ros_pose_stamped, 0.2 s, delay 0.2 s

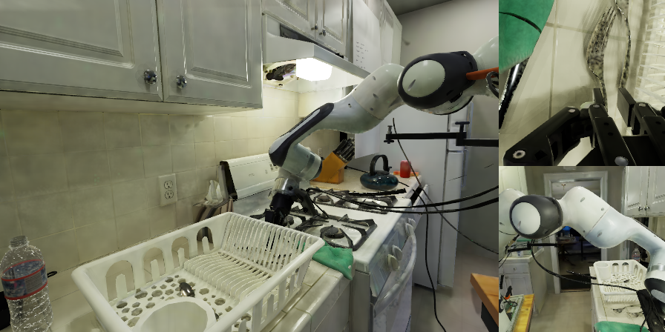R 664 -117 31, 4 69 -72, 7 72 69, 21. Camera 397 534 385, 44 -88 -15, -89 -45 -3
pose: {position: {x: 0.6637, y: -0.1172, z: 0.0310}, orientation: {x: 0.041, y: 0.926, z: 0.375, w: 0.005}}
gripper: {position: 0.0214}

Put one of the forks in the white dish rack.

pose: {position: {x: 0.6672, y: -0.1079, z: 0.0159}, orientation: {x: 0.038, y: 0.927, z: 0.372, w: 0.012}}
gripper: {position: 0.0206}
